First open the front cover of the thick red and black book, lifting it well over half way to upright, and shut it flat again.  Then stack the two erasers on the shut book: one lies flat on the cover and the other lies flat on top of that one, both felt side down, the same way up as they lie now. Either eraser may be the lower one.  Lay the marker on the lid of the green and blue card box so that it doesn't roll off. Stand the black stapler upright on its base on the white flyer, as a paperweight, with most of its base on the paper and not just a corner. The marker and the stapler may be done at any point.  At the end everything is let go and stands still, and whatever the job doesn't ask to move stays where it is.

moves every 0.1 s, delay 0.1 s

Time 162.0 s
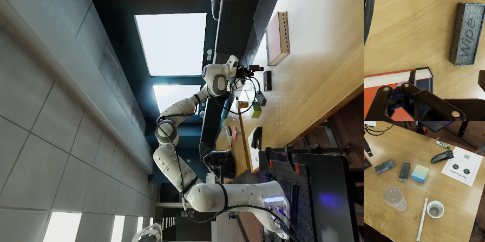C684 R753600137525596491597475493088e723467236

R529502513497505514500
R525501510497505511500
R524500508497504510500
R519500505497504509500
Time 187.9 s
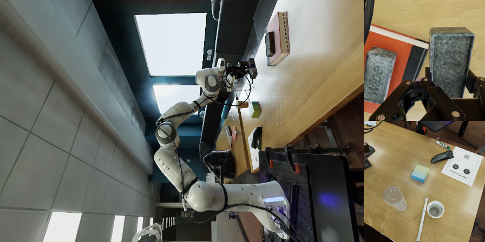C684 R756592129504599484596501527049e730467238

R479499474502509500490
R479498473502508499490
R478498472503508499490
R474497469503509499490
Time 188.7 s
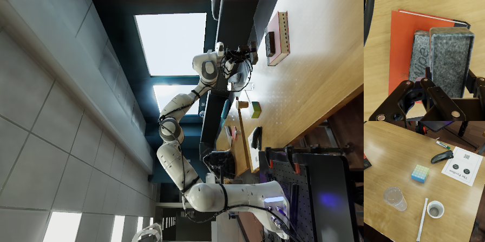C684 R737587114501599484599501512049e723474232

R485504475502508499490
R492505481502506499490
R499511486502506499490
R504515490502506499490
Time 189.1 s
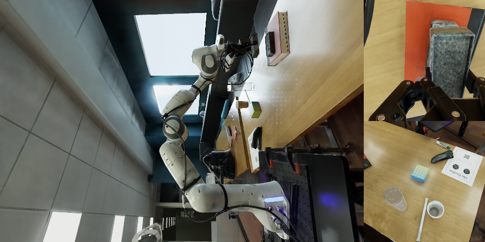C684 R730587108500599484600501505049e721479230

R506517492502506499490
R507517493502505499490
R506515493501505499490
R506513494501505499490
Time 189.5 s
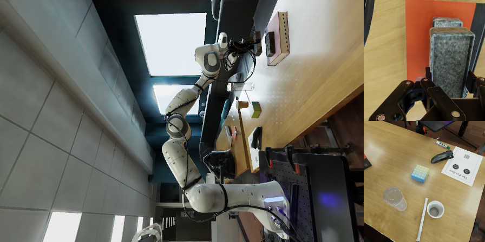C684 R729591107499599484600501501049e721482228

R505512494501505499490
R505512493501505499490
R506509494501503499490
R507507495
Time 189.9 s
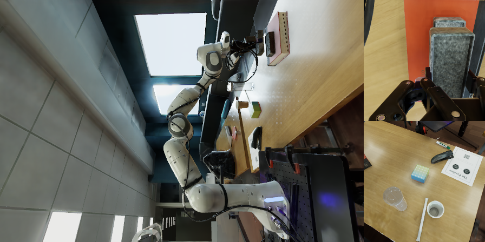C684 R728593106499599484600501497049e721485228

R508505496
R508504496
R508503497
R507503497
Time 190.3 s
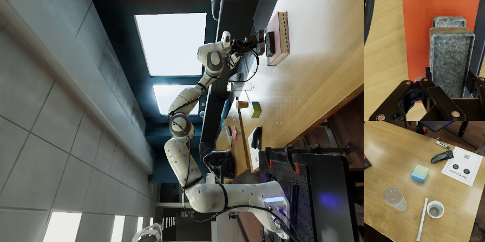C684 R728594106499599484600500496049e721486227

R506502498
R504500499
R502500499
hold
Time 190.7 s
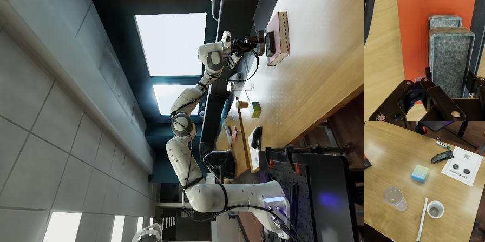C684 R730595105499599485600500495049e722489227

R498499501
R498499501
hold
hold
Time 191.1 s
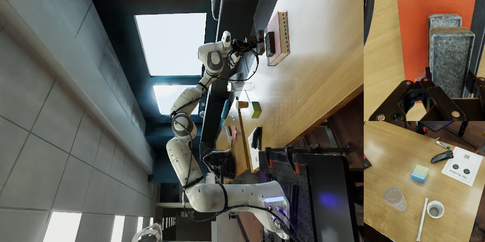C684 R730595105499599485600500495049e722489227

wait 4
R500504502
R500507502
R500510502
R500513501
R500513500
R500513499
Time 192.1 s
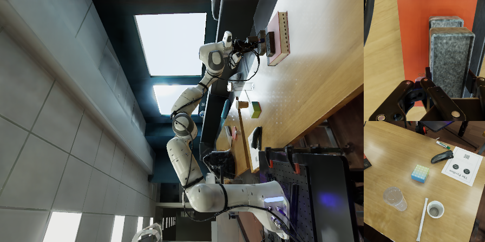C684 R730597106499599486600501495049e722490226

R501511497
R501508496
R501505494
R502503494
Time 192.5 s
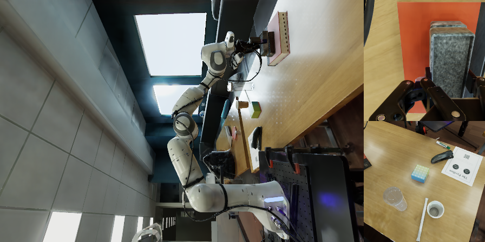C684 R729600107498599487600501495049e722491226

R502502493
R502502493
R502502493
R502502493
R501502494
R501502496
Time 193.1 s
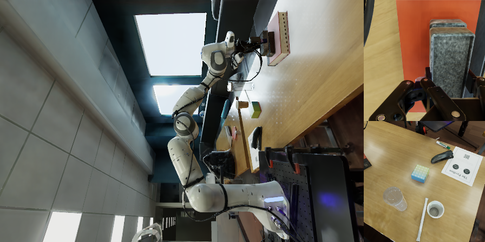C684 R730600106498599486600501495049e722492226

R500501498
hold
hold
hold
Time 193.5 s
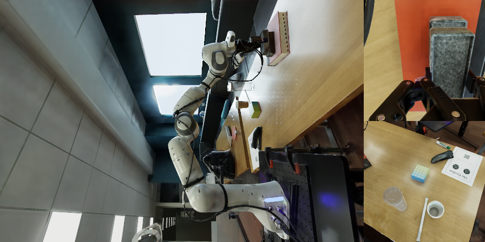C684 R730600105499599485600500495049e722493226

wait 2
R500500501500500500540
R500499501500500500540
R500499501500500500540
R500499501500500500531
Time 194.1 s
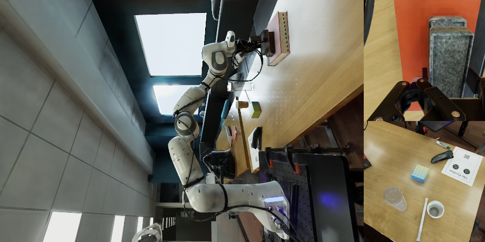C684 R730600105499599485600500495062e721492226

R500481502501501500521
R500463502501502500512
R509460514502503500500
R517464529504503500500
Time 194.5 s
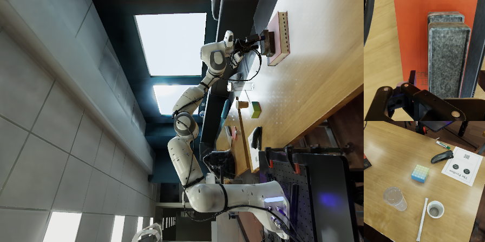C684 R730596103500599483600499494089e722491226

R524473546506504501500
R520484546506503501500
R520490550506503502500
R518494551504503502500
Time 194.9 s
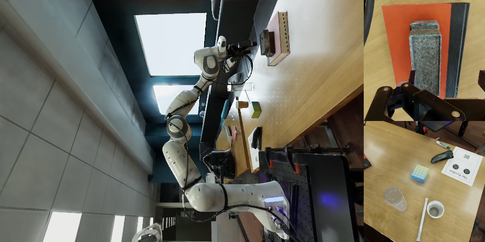C684 R737589108501599484600498492089e724483229

R518496553503503502500
R513496547502502502500
R513496548502503503500
R514495549502503503500
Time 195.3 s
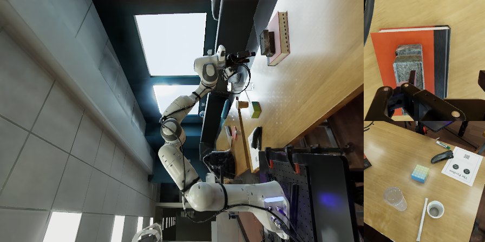C684 R745590118501599487600497491089e728475233

R516495552502503503500
R512495545502503503500
R512494546502503503500
R512495547501503503500
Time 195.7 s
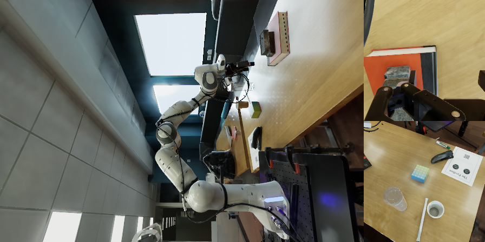C684 R753591129502599489599497489089e732468238

R514495549501503503500
R509495543501502503500
R510494544501503503500
R511494545501503503500
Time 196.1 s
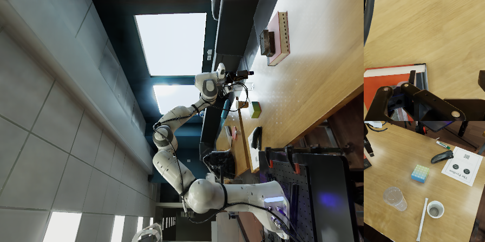C684 R760591139502600490599497487089e735463242

R513495548501503503500
R510494541501502503500
R510494542501502503500
R511494542501503503500
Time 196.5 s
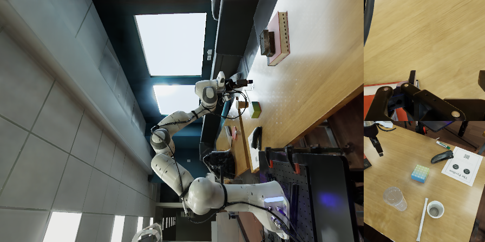C684 R768592151501600492599497485089e738459247

R513495545501503503500
R509494539500503503500
R510494540500503502500
R511494541500503502500
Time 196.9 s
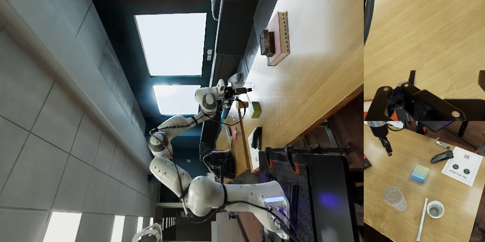C684 R775593161501600493598498483089e741456252

R513495544500503502500
R509494538500502502500
R510495539500502502500
R511495541501503502500
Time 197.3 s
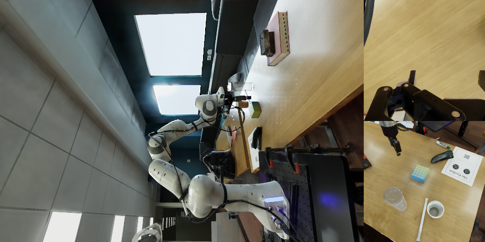C684 R782594171501600494598498481089e744454256

R514495544501503502500
R510494537500502502500
R512494538500502502500
R512495539500503502500
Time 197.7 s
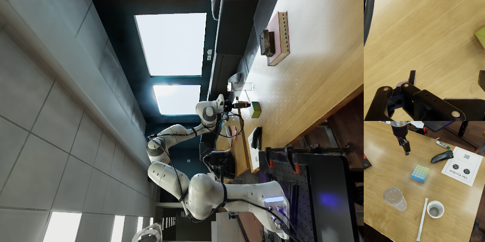C684 R788594180501600495598498479089e746452260

R515495542500503502500
R510495536
R511495537500502501500
R512495538500503501500
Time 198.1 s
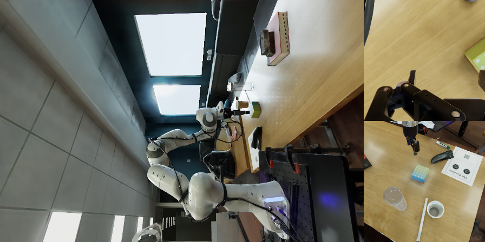C684 R796595191500600496597499477089e749451265

R515496541501503501500
R512495535
R513495537
R514496538500503501500
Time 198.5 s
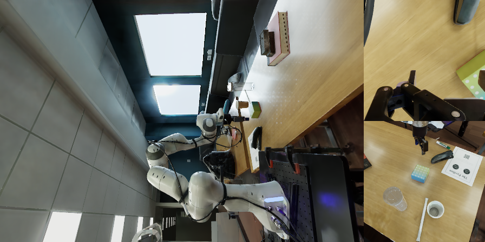C684 R803596201500600497597499475089e751450269

R516496541500503501500
R512496535500503501500
R513495536
R513496537501503501500
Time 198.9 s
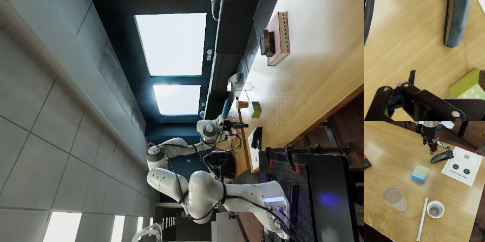C684 R809596210500600498596499474089e753449272

R515496539501503501500
R511495533501503501500
R509495531
R506496527
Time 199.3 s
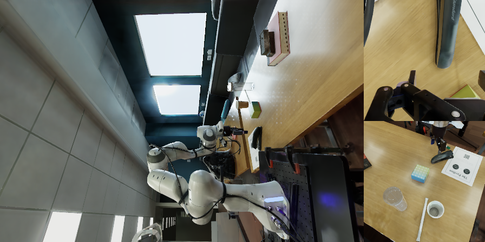C684 R816597220500600499596499472089e756449276

R504496524501503501500
R502496521
R500496518
R499496516
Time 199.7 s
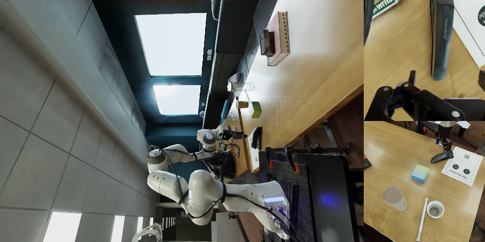C684 R821597227501600499596499471089e757449279

R498496514
R497496513
R497496513
R497497513
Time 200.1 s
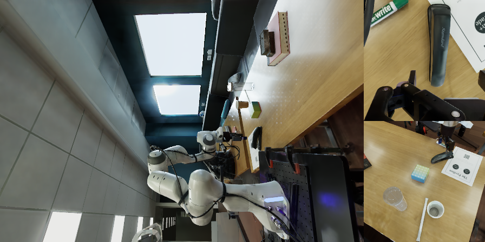C684 R823597230501600500595499470089e758449280

R496497511
R495497509
R493497506
R492497505
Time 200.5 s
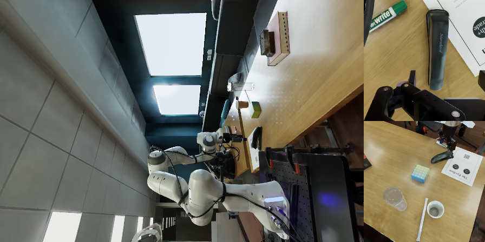C684 R824597232501600500595499470089e758449281

R492497504
R492497504
R493496504
R494496503
R495495502
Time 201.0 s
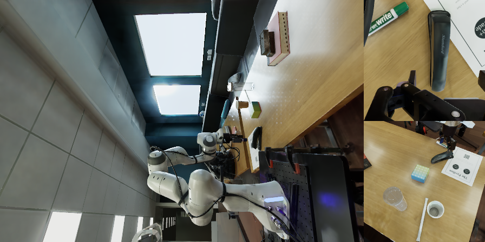C684 R823598233500600500595500469089e758449281

R496496500
R497497499
R498499499
hold
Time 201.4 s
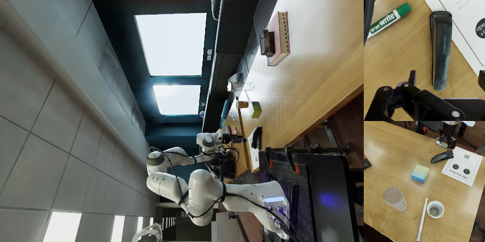C684 R823596233500600500595500469089e757448282

hold
hold
hold
hold
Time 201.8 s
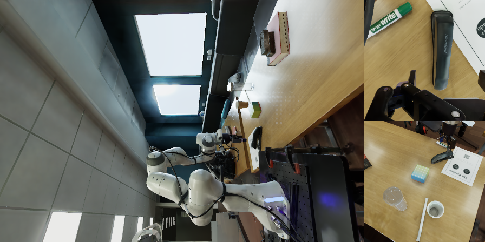C684 R822596233500600500595500469089e757448282

hold
hold
R503515499500501500484
R504529498500502500484
R504532498500502500487
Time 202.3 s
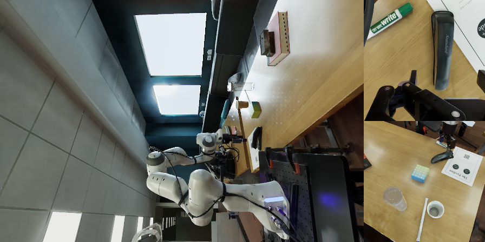C684 R822597234499600500595501469081e757448282

R507538497
R511538496
R513536496499501497500
R514529496500501496500
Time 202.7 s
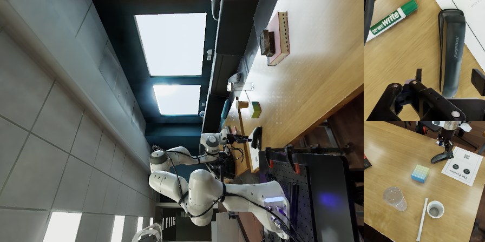C684 R820604234496600500595504468073e761452280

R514525496500501496500
R513522495500502496500
R513521495500502495500
R512521496500502495500
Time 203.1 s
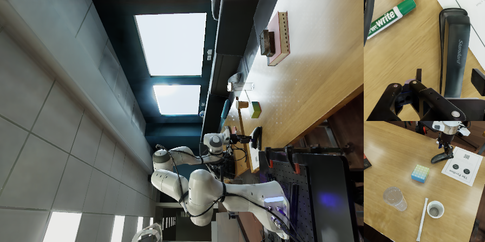C684 R820610234496600500595504469073e764456279

R511521496501502496500
R511520496501501496500
R512520496501501496500
R512518496500501495500
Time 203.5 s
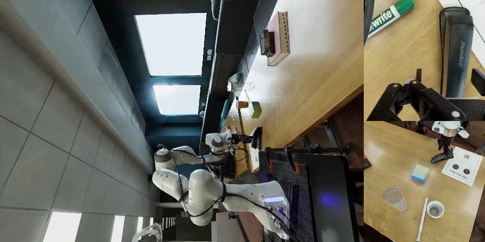C684 R820613234495600500595504468073e766458278

R511515497500501495500
R511512497500501495500
R510510497501501496500
R510509497501501496500
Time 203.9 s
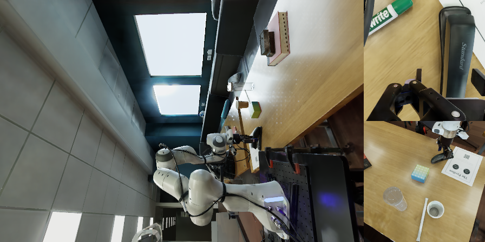C684 R820615234496600499595504469073e766460277

R510509497501501496500
R508509497500501496500
R505507498
R502504499
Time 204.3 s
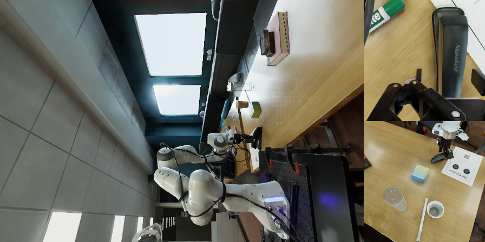C684 R823617233499600500594501466073e767461276

hold
hold
R501498500
R500498500
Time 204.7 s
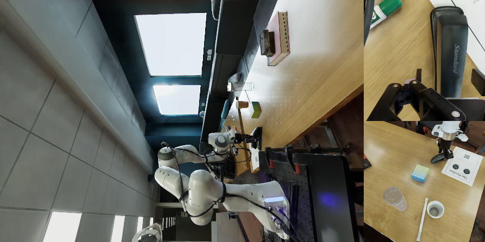C684 R823618233500600500594500467073e767462276

R499498501
R499498501
R499498501
R499499501
R499499501
R499499501
R499498501501500501460
R499498501501500501460
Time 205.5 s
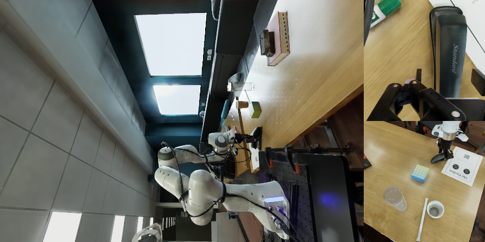C684 R823618233500600500594500467072e767462276

R499498501501500501460
R499498501501500501460
R499498501501500501460
R499498501501500501462
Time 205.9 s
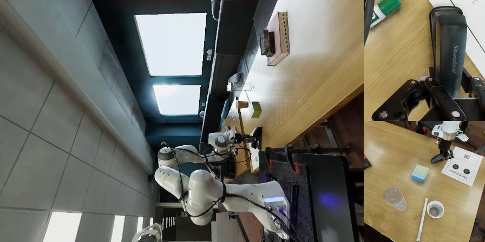C684 R823618233500600500594500467035e767462276

R499498501500500501470
R499498501500500500470
R499484500500497500470
R499470500500494500490
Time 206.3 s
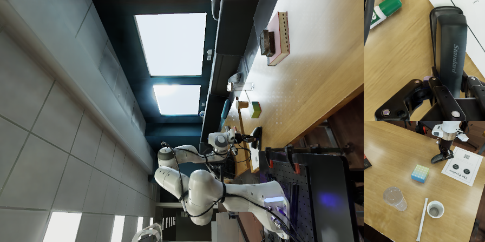C684 R823617233500600500595500467031e767462276

R502462502500489500490
R502458503499484500490
R511465510499481501490
R519473518499479501490
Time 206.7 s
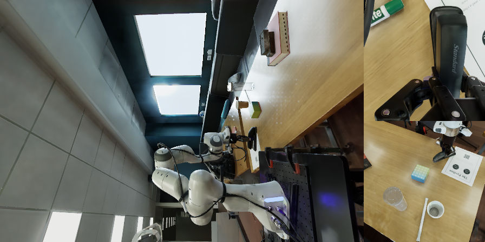C684 R826608233500600501597500478031e764457277

R520483519499483501490
R528492521498485500490
R534497520498486500490
R537500519498487500490
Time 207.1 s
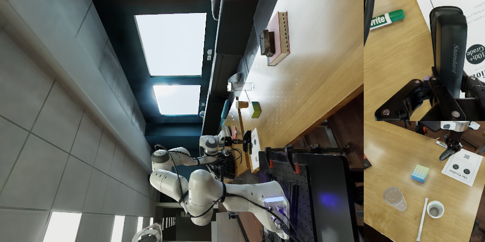C684 R833602240500600502600500494031e762454280

R541504519498486501490
R544508518498486501490
R543512516498487501490
R539517513498485500490
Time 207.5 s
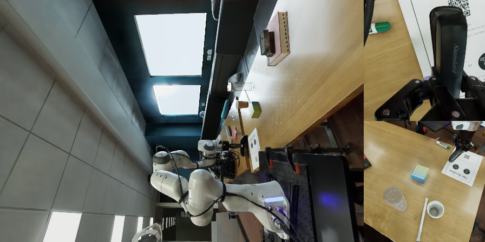C684 R843600248500600502600500507031e765455283

R534520509498485500490
R528521506498485501490
R521519501498489501490
R515520498498491500490
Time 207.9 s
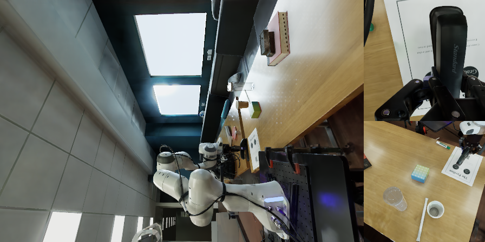C684 R852602253500600502598500521031e769460283

R510520497498492500490
R507520497498493500490
R507520497498494500490
R508519496498494499490
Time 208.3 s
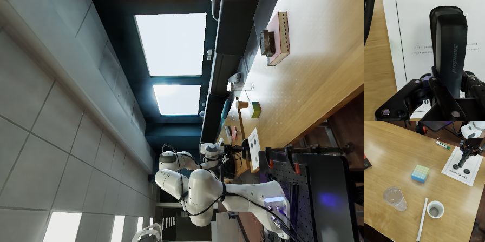C684 R853606253499600502596500528031e771463283

R508519496498494499490
R508519496498494499490
R508516496498496498490
R508513495498497498490
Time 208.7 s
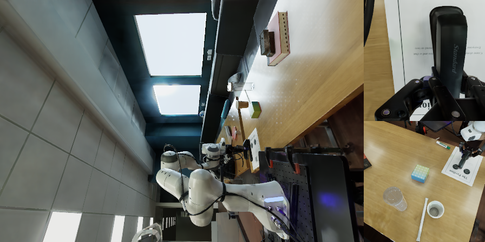C684 R853609254498600502595501532031e772465282

R508511495498498498490
R508510495498498498490
R508509495498498498490
R508509495498499498490
